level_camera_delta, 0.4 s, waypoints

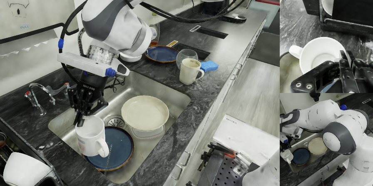R -157 403 343, -30 74 -60, -91 -3 41, 7. Camera 542, 3 64 77, 100 -5 0

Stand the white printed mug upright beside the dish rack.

R459502434482505511493
